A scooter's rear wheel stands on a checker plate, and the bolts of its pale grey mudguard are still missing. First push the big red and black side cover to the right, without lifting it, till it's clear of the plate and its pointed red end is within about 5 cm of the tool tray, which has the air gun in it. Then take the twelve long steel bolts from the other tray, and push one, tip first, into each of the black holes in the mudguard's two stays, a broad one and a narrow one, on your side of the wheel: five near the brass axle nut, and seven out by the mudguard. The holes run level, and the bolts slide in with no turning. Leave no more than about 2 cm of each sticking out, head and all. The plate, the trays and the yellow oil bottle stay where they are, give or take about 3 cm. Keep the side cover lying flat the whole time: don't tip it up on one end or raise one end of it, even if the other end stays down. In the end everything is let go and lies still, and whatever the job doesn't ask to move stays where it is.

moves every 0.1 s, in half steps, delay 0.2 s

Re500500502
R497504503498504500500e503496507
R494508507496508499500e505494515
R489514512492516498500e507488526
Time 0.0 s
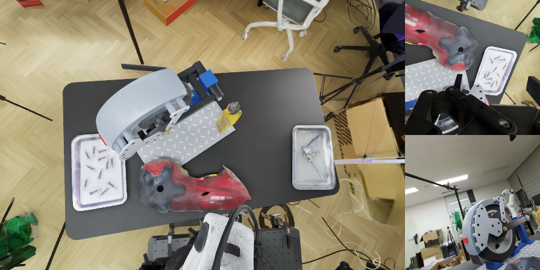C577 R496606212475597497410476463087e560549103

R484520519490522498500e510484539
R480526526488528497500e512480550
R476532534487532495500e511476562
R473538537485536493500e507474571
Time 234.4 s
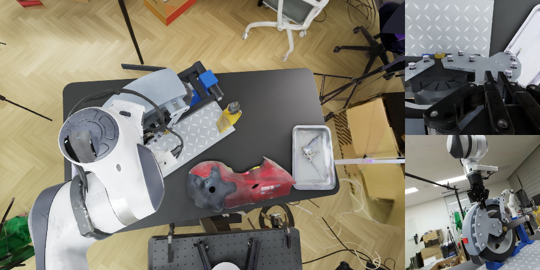C577 R468650264497600506418501443012e523547159

hold
hold
hold
hold
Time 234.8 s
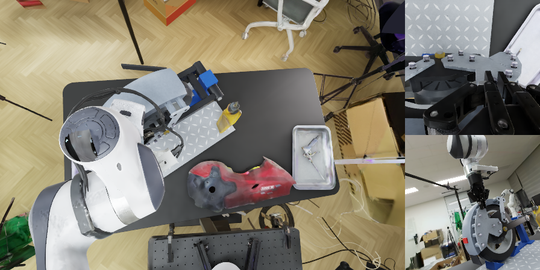C577 R468650264496600506418501443012e523547159

hold
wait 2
R500500500500502500514
R500500498500502500513
R503500497500502500513
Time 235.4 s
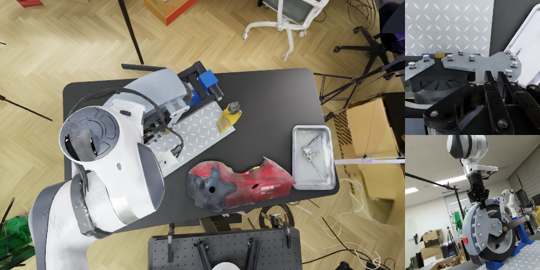C577 R468650264496600506418500443012e523547159

R504500493500502500506
R518500473
R531500453
R532506427500500502500
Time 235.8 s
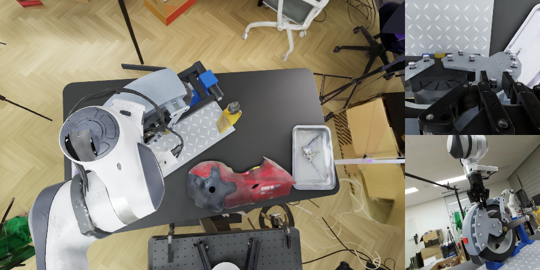C577 R468650264496600506418501443026e523546159

R529510406
R500522404501486506500
R477532407500474508500
R456540421501462506500
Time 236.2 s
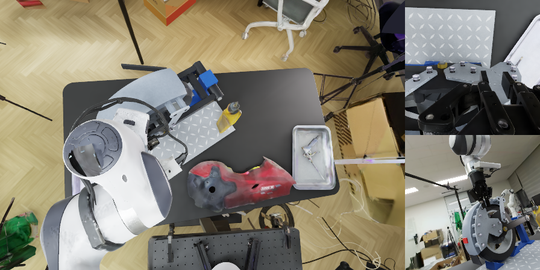C577 R472651260499600506418503443026e528544158

R447544435501452504500
R444546449502448502500
R444548457502446502500
R444552465502446500500
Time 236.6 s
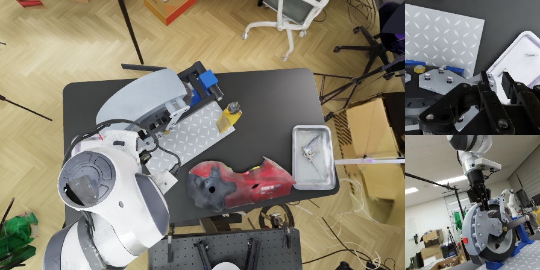C577 R466655247497600503430500429026e533543156

R445556470502446498500
R444558474504446499500
R443556477504446499500
R443554481504446499500
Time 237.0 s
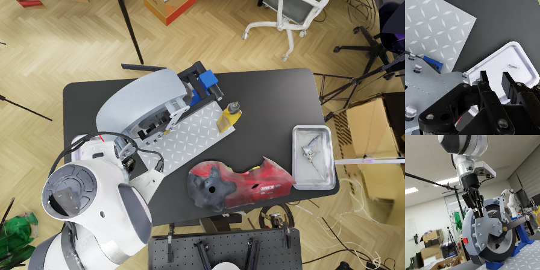C577 R459660241496600500449498414026e528544155

R442552483506446499500
R443554488506448499523
R447556489506448499523
R449556491504448499521
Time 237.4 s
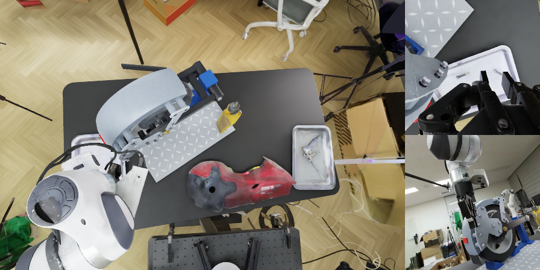C577 R450668234497600499478498402026e519547155

R450558493506446499512
R450558495506446499500
R450560495506448499500
R449562497506448499500
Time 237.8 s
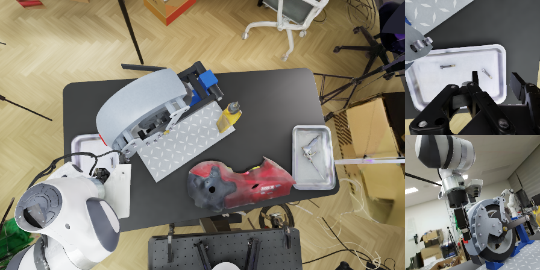C577 R443676230498600498505498400049e511550155

R449562497506448501500
R451564500506446501500
R453566500506446501500
R454566502506446501500
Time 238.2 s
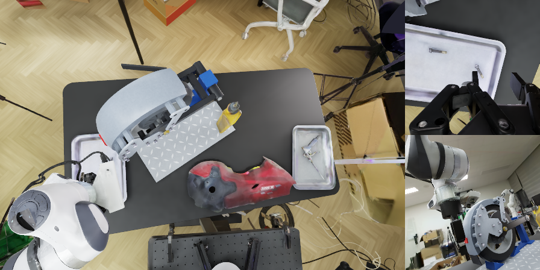C577 R436685227500600498532498405049e504555156

R454568502506448501500
R456568505506452501500
R460564506506460501500
R463556508505466503500
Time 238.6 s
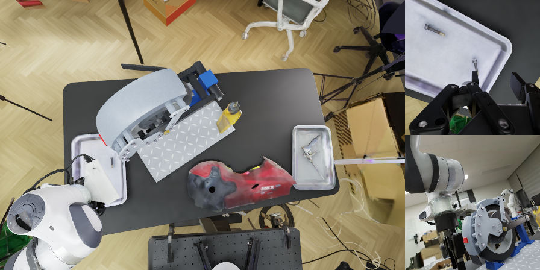C577 R431694224501600498556497417049e497560158

R473536511505478503500
R479530512505486505500
R483524513505492505500
R485524511505494505500
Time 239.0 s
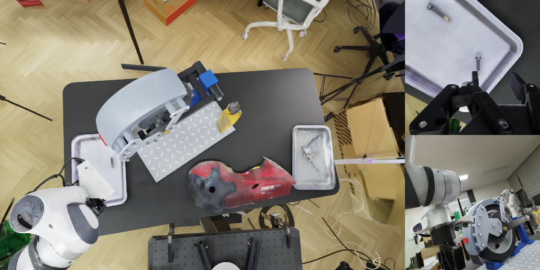C577 R427702223502600498568497427049e493566160

R487524512505496503500
R487524512505498503500
R486522509505498503500
R486522509505498505500
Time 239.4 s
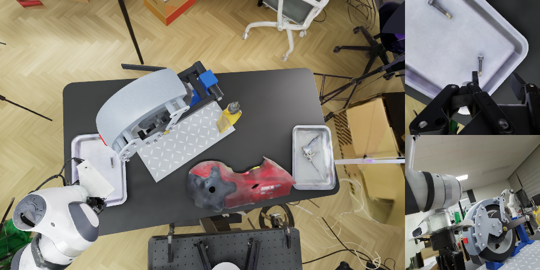C577 R426705223502600498570497429049e491568161

R488520510505498505500
R490514510505498505500
R491508512505498505500
R491504512505498505500
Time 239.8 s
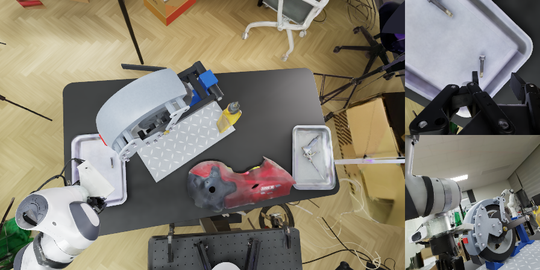C577 R425708223502600498570497429049e489569161

R492502510505498505500
R492502510505498503500
R492502508505498503500
R494502507
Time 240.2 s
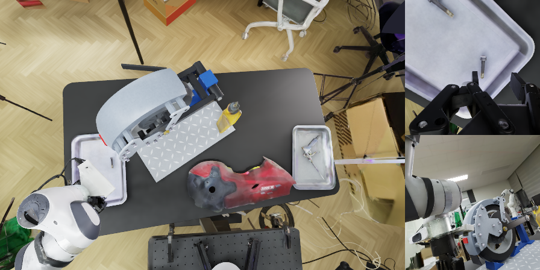C577 R425709224502600498570497429049e489570162

R497502503
hold
hold
hold
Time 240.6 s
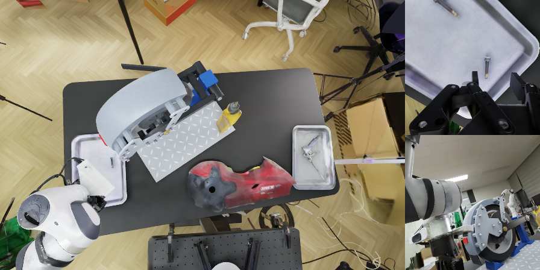C577 R424709225501600500571500429049e489570162

hold
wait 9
R509518506500502500482
R515536514500502500482
R517554516500500500485
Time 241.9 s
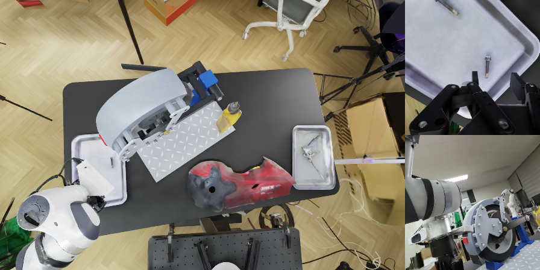C577 R424709225500600501571500430049e489570162

R517562518500500500494
R511558515
R502550509
R495540505
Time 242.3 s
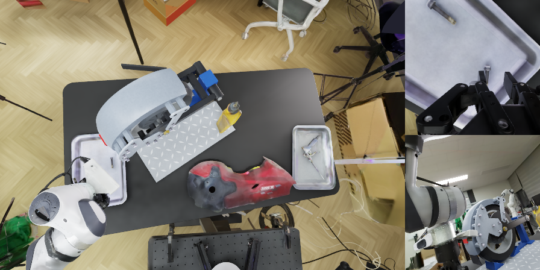C577 R427714226501600501570500429031e487573163

R489532504
R487526505
R484520507
R484520507
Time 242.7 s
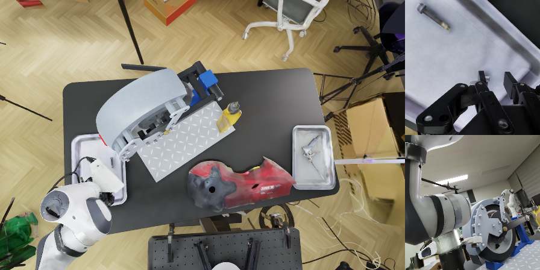C577 R429721227502600502570500429031e485576164

R484520507
R485518505
R485518505
R485516505
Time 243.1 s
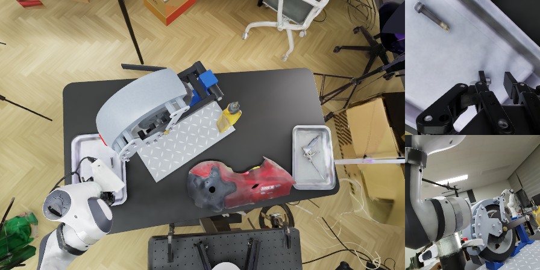C577 R429723227502600502570500429031e484578165

R485514505
R485510505
R485508505
R485506505
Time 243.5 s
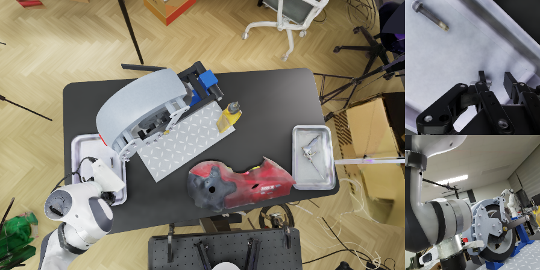C577 R429725227502600502570500429031e484579165

R487506505
R489506506
R493506505
R496504501
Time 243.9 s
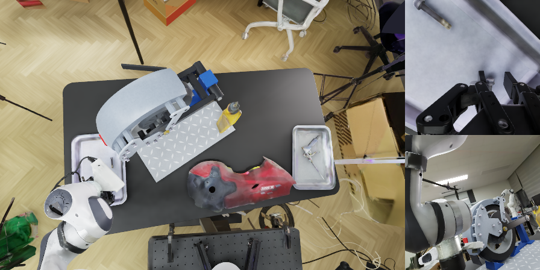C577 R428725227501600501570500429031e484579166

hold
hold
R501498496
R502498498
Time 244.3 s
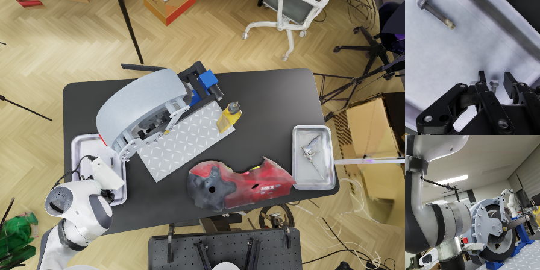C577 R427726228500600501570500429031e484580167

R502498498
R502498498
R502498498
R502498498
R502498498
R502498498
R502498498
R502498498
R502498498
R502498498
R502498498
R502498498
R502498498
R502498498
R502498498500500500468
R502498498500500500468
R502498498500500500471
R502498498500500500480
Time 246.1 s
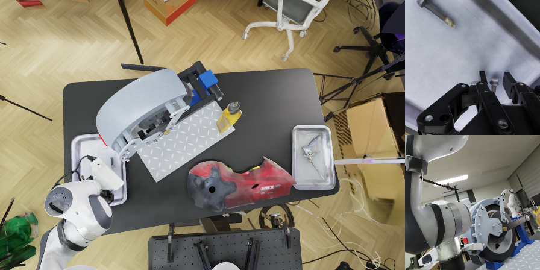C577 R427726227500600501571500429025e484580167

R504498499500500500487
R504498499500500500487
R504498499500500500487
R502498498
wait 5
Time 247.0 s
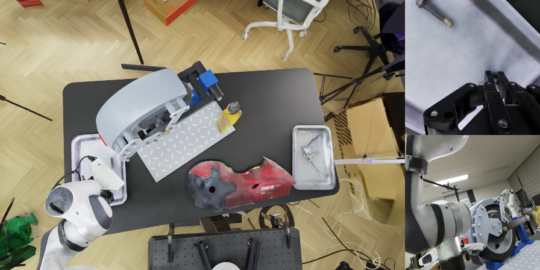C577 R427726227500600501570500429013e484580167

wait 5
R500472500
R502442500
R505416497
R512400492
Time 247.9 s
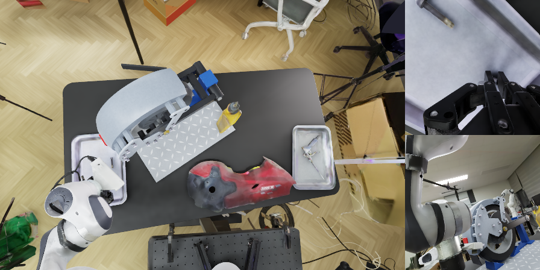C577 R427724227500600501570501429013e485579167

R523396487498502498490
R532400483499506496490
R543406481499516496490
R549410480499524496490
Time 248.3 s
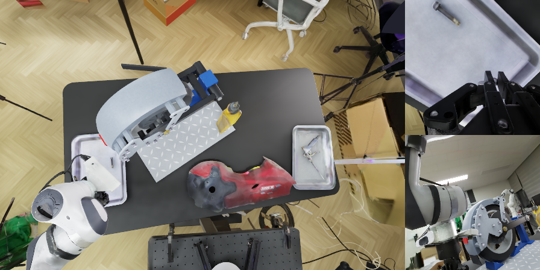C577 R427711227498600501571502429013e489571164

R555414483499534496490
R560414488498540498490
R565416494500544498490
R568418498500546498490
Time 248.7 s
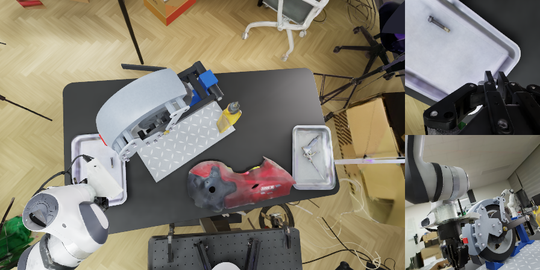C577 R432698226498600500563501422013e497561160

R571420503500548498490
R570424507500548498490
R571426513500548498490
R572430518500546500490
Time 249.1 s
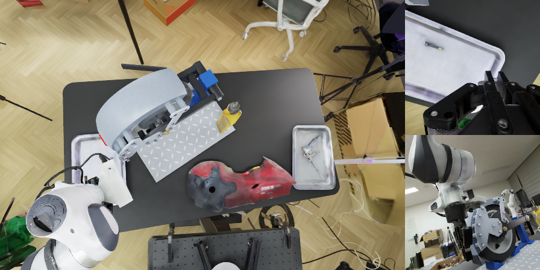C577 R440688226498600499547500412013e506554157

R573432522500546500490
R575436524500548500490
R576438529502548500490
R575440531502548498490
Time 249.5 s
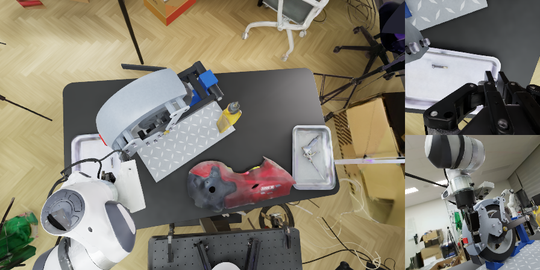C577 R451679229497600499526500403013e517548156

R574442535502548498490
R574444537502548500490
R575446543502548500490
R578446546502548500490
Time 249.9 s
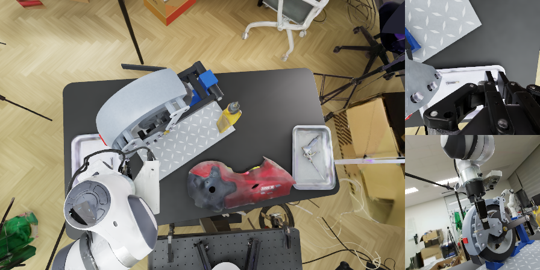C577 R463671233496600499500499400013e529544156

R579448550502548498490
R581450552504548499490
R580452554504548499490
R580454554504548499490
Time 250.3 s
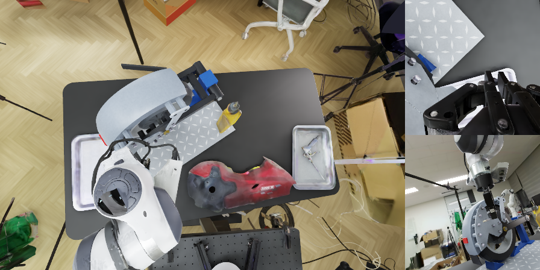C577 R474665239495600499478498403013e538542155

R582454557504548499490
R581454559505548497490
R583456559505548497490
R583454561505548497490
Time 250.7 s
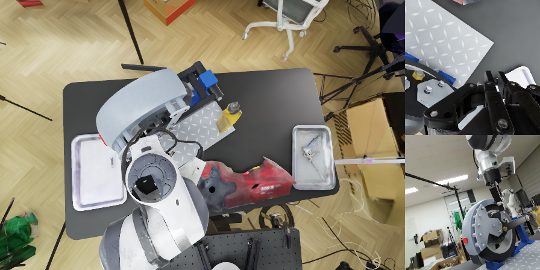C577 R485660246493600501457498410013e545541155

R582454563505550497490
R584452565505550495490
R583448569505550495490
R585448572506548493490
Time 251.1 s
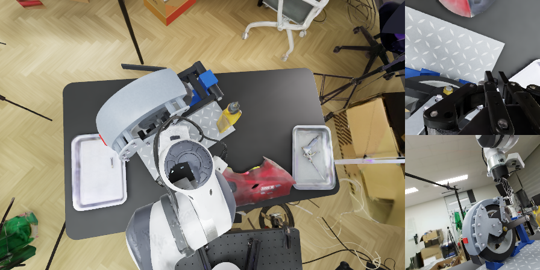C577 R497656252492600502438497422013e551541154

R584448574506542493490
R584448576504536493490
R571450587504526491490
R557454596504518491490
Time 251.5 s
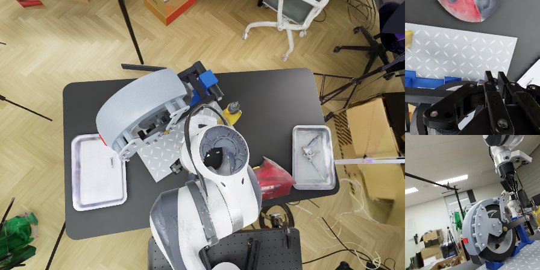C577 R508652259492600504423496436013e553541154

R537466584504512491490
R516478585503508488490
R502486584503504488490
R498488584503502488490
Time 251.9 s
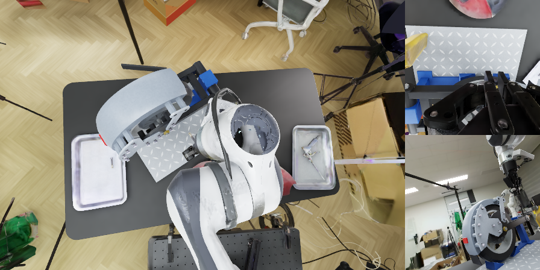C577 R514647266490599505418495442013e553541155

R499488578503502486490
R501488570501502486490
R500488564501502488490
R502488558502502490490
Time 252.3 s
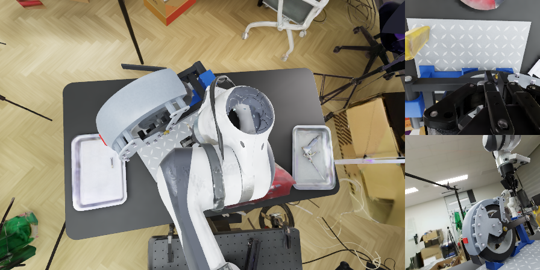C577 R513646273491599505418496443013e543542159

R503488550502502490490
R502488547502502490490
R500488545502500490490
R501488543502500492490
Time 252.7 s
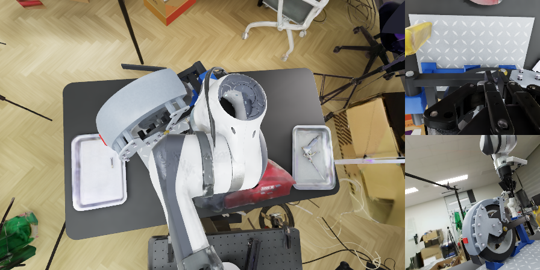C577 R511647277492600505417496444013e538544162

R499490541502500492490
R500490539502502492490
R501490535502502492490
R501490533502502492490
